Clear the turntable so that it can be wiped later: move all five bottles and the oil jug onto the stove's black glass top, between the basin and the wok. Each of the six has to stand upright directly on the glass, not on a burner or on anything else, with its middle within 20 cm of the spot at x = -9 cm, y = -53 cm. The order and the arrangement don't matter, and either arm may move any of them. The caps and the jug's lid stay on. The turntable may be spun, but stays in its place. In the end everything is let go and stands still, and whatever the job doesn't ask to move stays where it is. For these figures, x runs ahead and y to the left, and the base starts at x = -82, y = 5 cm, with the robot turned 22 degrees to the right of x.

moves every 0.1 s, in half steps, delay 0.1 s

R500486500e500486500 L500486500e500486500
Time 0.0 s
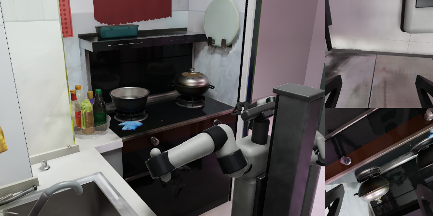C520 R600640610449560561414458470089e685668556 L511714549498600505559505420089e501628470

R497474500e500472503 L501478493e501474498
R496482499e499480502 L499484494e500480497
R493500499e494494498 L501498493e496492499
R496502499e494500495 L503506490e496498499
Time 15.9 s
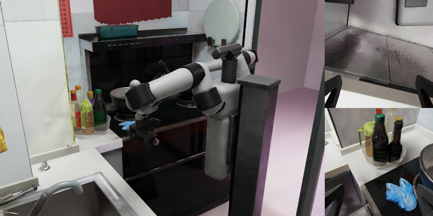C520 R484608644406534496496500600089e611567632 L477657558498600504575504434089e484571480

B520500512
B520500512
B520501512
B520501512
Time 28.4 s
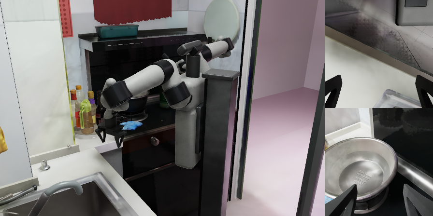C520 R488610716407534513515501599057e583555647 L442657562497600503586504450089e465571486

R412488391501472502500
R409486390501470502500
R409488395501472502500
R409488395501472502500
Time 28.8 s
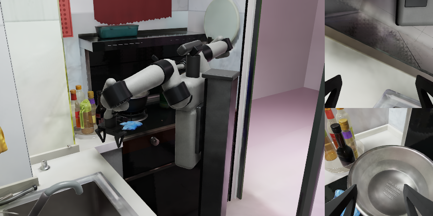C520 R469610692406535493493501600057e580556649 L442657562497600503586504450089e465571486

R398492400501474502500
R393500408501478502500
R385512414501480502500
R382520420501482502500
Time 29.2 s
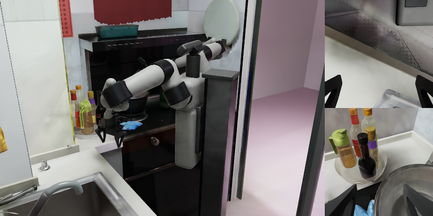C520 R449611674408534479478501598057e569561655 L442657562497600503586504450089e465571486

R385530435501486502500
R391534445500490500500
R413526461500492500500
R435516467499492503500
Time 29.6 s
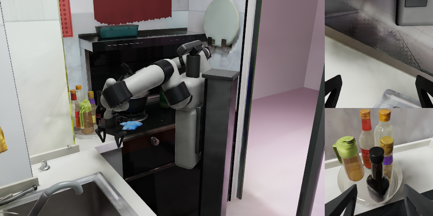C520 R428617663410534472470501595057e554569661 L442657562497600503586504450089e465571486

R467506486
R489500497
R496494502
R497494504
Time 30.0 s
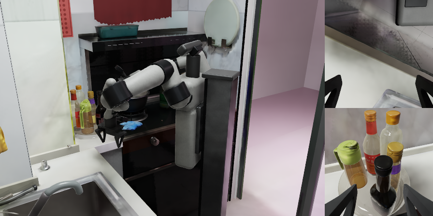C520 R424619661411533470469501595057e549572662 L442657562497600503587504450089e465571486

R498494501
R498496501
R498496501
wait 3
R478506493
R458514489
R440524473
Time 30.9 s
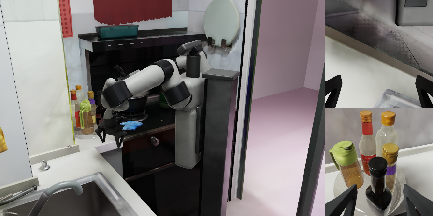C520 R421619663410533472470500595057e546573662 L442657562497600503587504450089e465571486

R432532466499500498500
R444526471
R456516474
R476508486
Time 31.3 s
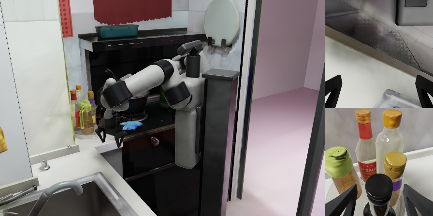C520 R409624658410534472470500595057e536579661 L442657562497600503587504450089e465571486

R488504495
R496504497500500500460
R499502498500500500460
R499502494497498499460
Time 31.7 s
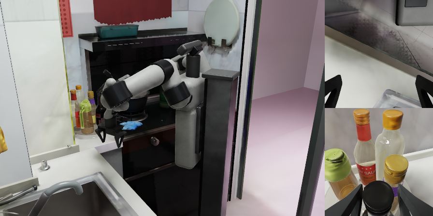C520 R407625658410534472470500595036e534581661 L442657562497600503587504450089e465571486

R499500494497498499471
R498500496500500500471
R500500496500500500471
R499480494
R498460496
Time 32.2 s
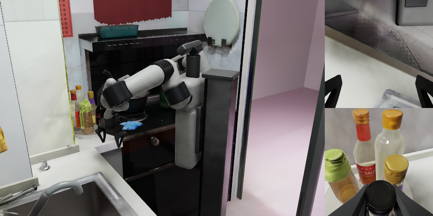C520 R407625657410534472470500595030e534580661 L442657562497600503587504450089e465571486

R497430499
R495394498
R493382504502500508490
R493394504502500508490
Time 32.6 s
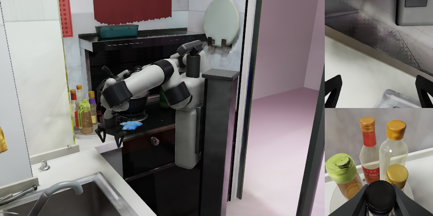C520 R407617657411537472471502596030e534576660 L442657562497600503587504450089e465571486

R496440497
R498468496
R498476496
R498474496
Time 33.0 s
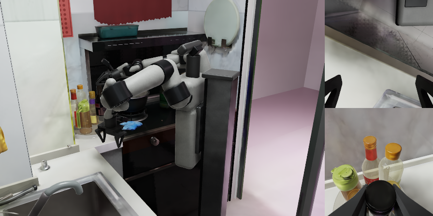C520 R407609657411536472471501596030e535572660 L442657562497600503587504450089e465571486

R499474498
R499476498
R497478499
R497482499
R497486499
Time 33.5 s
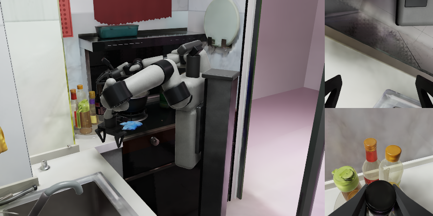C520 R407607657411536472471501596030e535572660 L442657562497600503587504450089e465571486

R497490499
R500494500
hold
hold
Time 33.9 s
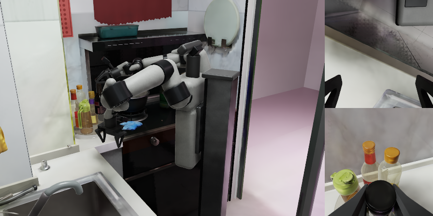C520 R407606657411535472470500596030e536572660 L442657562497600503587504450089e465571486

hold
hold
hold
hold
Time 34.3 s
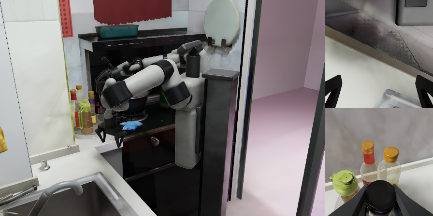C520 R407606657410535472470500596030e537571660 L442657562497600503587504450089e465571486

R515498499
R530498500
R561502503500506500490
R586502508502512499490
R614502514502516499490
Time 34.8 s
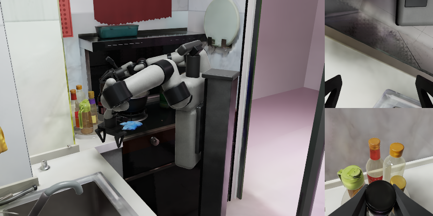C520 R415606655410534472471501596030e544568660 L442657562497600503587504450089e465571486

R631496520502520499490
R639498523502524499490
R639498525502526499490
R636500534502528499490
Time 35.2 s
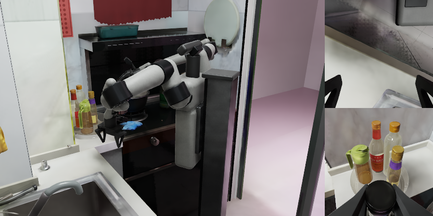C520 R445606656407534485484501599030e570559654 L442657562497600503587504450089e465571486

R634500546503530501490
R629506567503532501490
R624512579504530498490
R611516592504530498490
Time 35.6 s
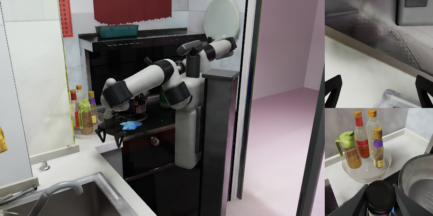C520 R471608667406534505506501600030e588553641 L442657562497600503587504450089e465571486

R599518599502528499490
R584520614501526497490
R578528624500528496490
R557530631499526498490
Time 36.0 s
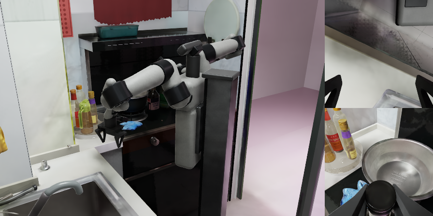C520 R486610685408534520521500598030e594551636 L442657562497600503587504450089e465571486

R534530631499522498490
R507534628499518498490
R491538618496514497490
R484544593496508497490
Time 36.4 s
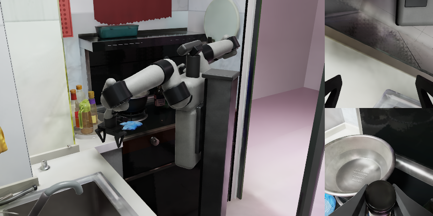C520 R492614713413533535537499593030e588553642 L442657562497600503586504450089e464571486

R486550571498506496490
R490570537
R496580518
R500570504
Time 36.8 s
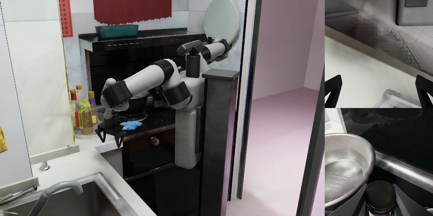C520 R490622726414533539541499591030e579559651 L442657562497600503586504450089e464571486

R505554502
R505528502
R507512505
R508512502499502498529
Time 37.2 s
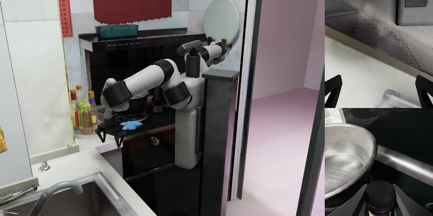C520 R488630726414533538540500592030e576563654 L442657562497600503586504450089e464571486

R508512502499502498529
R508512502498502496525
R507514501497502495506
R504512500
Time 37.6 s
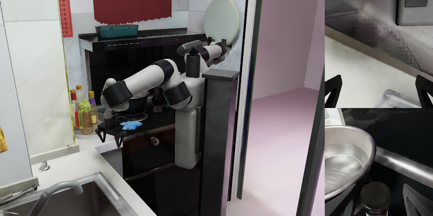C520 R489629726414533538540500592057e576563654 L442657562497600503586504450089e464571486

R504508500
R504504500
R504504498
hold
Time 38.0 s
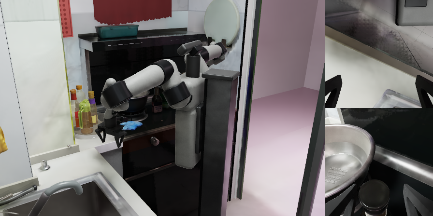C520 R489630727414533538541500591057e576562654 L442657562497600503586504450089e464571486

hold
R504476495
R509448495
R506432494
R501436493504496503500
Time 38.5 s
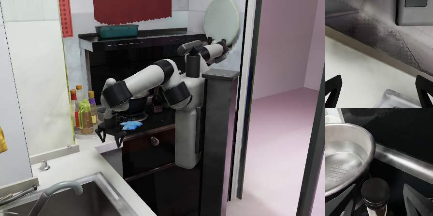C520 R491624726415535539542500591057e578560652 L442657562497600503586504450089e464571486

R483454477501490502500
R472464470501486502500
R442470447501474502500
R424476430501466502500
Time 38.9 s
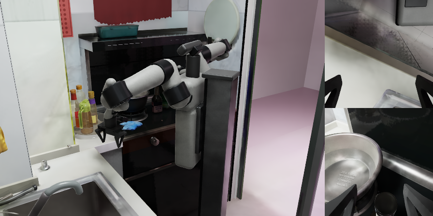C520 R488619722412535533536500593057e580558650 L442657562497600503586504450089e464571486

R403476414501460502500
R393480403501458502500
R392476401501458502500
R396478399499458503500
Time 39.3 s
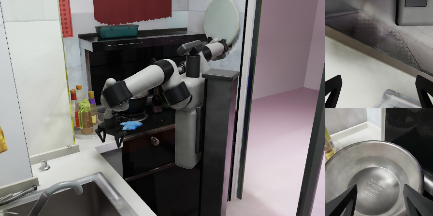C520 R470616706407535510511500599057e576559652 L442657562497600503586504450089e464571486

R397478401499458503500
R397480401500460500500
R391488407501466502500
R387496418501472502500
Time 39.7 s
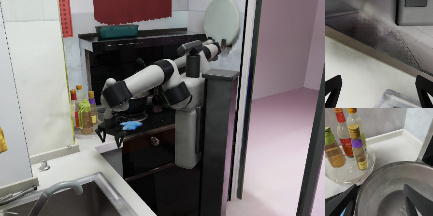C520 R449613687407534484484501599057e567562657 L442657562497600503586504450089e464571486

R386516423500476500500
R383524427500478500500
R389536433498482501500
R392536438498486501500
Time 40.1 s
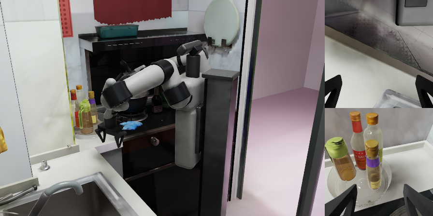C520 R424616672411533470468499595057e548571661 L442657562497600503586504450089e464571486

R416530454499490498500
R439520463500492500500
R469506480
R490502494
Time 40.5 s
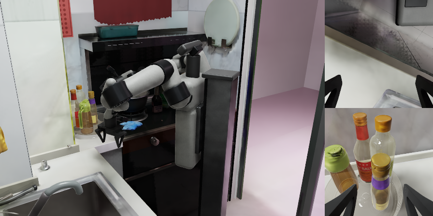C520 R411621665412533465463500593057e536578661 L442657562497600503587504450089e465571486

hold
hold
hold
R501496502
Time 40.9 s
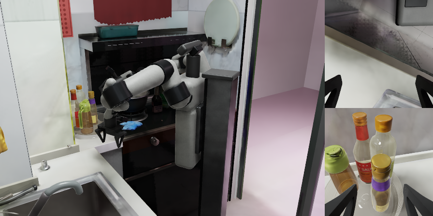C520 R410621665412533465463500593057e535578661 L442657562497600503587504450089e465571486

hold
R480506493
R460514485
R440524469
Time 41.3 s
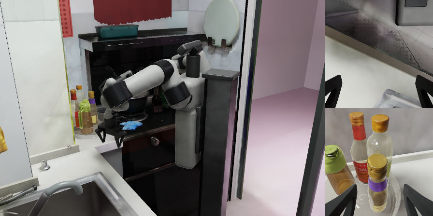C520 R407622666412534466464499593057e532580660 L442657562497600503586504450089e465571486

R430528458
R441522466
R456514474
R476506486
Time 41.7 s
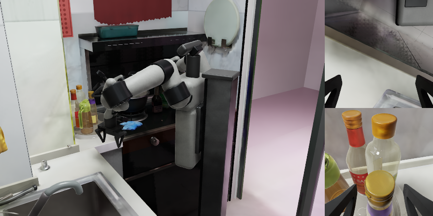C520 R397627660413533465463500593057e523585657 L442657562497600503586504450089e464571486

R489502492
R497500499499502498460
R499500503499502498460
R497496499498500501460
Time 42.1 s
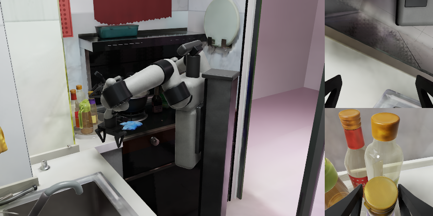C520 R395628659413534465463500593038e520586656 L442657562497600503586504450089e464571486

R497496499498500501469
R497496499500500500469
R499496498500500500469
R498476496
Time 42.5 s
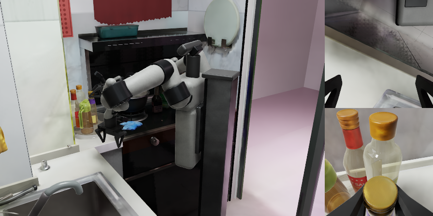C520 R395628659413534465463500593032e520586656 L442657562497600503586504450089e464571486

R498460496
R497426499
R495392498
R494388501501500506490
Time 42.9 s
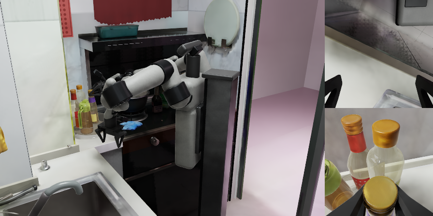C520 R395623659414537465464502593032e521583656 L442657562497600503586504450089e464571486

R496406500501500506490
R499450498
R500476500
R500484500
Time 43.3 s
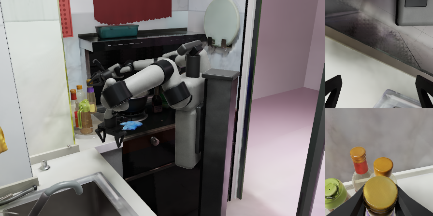C520 R394610659413535466464501593032e522577656 L442657562497600503586504450089e464571486

R499484498
R500484500
R500484500
R500484500
R498486496
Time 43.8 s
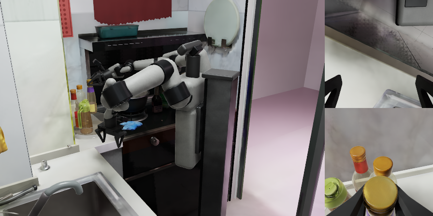C520 R394610659413535466464501593032e522577656 L442657562497600503586504450089e464571486

R498490496
R499494498
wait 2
R525496500
R550496500501502502490
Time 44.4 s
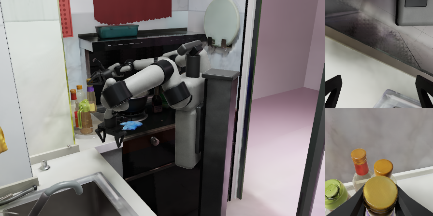C520 R395609658413534465463501593032e524576656 L442657562497600503586504450089e464571486

R589502509503510501490
R617504519502514499490
R634500521502518499490
R639496525502522499490
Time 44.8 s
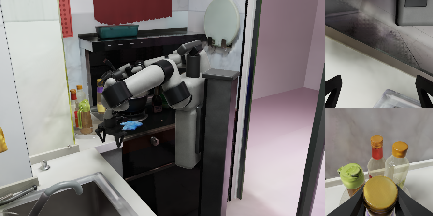C520 R417609656411534469468501595032e544569659 L442657562497600503587504450089e465571486

R641496522502524499490
R639496523503528501490
R639496530503530501490
R639496534502528499490
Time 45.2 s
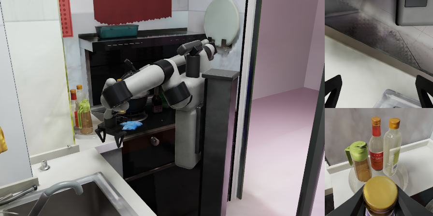C520 R441609657408534482481501598032e566560656 L442657562497600503587504450089e465571486

R636500554502530499490
R631504570503530501490
R622512587504530500490
R613516591504528498490
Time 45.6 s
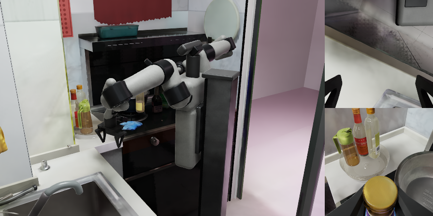C520 R468610668406534501502502600032e586554644 L442657562497600503587504450089e465571486

R605518598502526499490
R605524607501524497490
R604528612501524497490
R602530609499522498490
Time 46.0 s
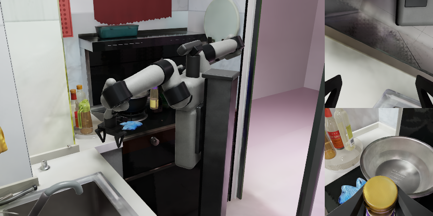C520 R490613690407533518519500598032e593551636 L442657562497600503587504450089e465571486

R598530606499520498490
R598530606500522496490
R595528605498520496490
R590528604499518498490
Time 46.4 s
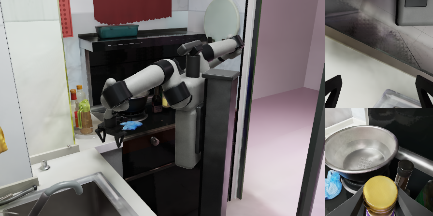C520 R507617709411533530532500595032e593551636 L442657562497600503587504450089e465571486

R573532585501514497490
R551540561499510498490
R528558535496506497490
R516578517
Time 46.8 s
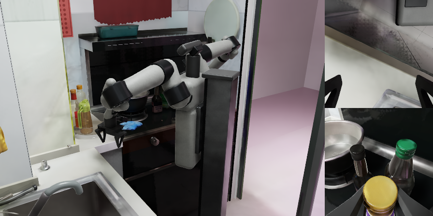C520 R520622725414533539541499591032e589554641 L442657562497600503587504450089e465571486

R508570502
R506554499
R504528498
R506508503
